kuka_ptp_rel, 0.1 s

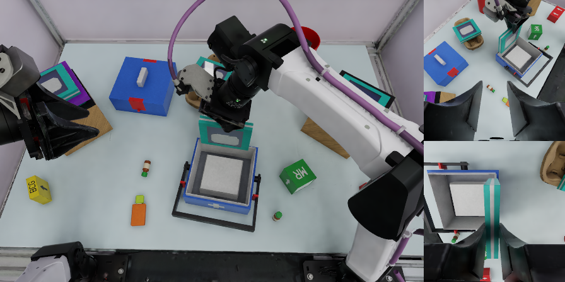R joints 38 113 111 -70 -17 -39, 309 -22 184, 6 41 -91, 99 -17 -2, 20. L joints 9 58 75 -62 56 40, 223 219 334, 53 -76 -38, -82 -58 0, 40. Camera 0 -2 707, 45 2 -89, 2 -100 -1

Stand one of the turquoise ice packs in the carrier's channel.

R: PTP_REL {A1 -0.01, A2 -0.19, A3 -0.38, A4 0.08, A5 -0.05, A6 0.03}
R: GRIP(0.0)
L: GRIP(40.2)
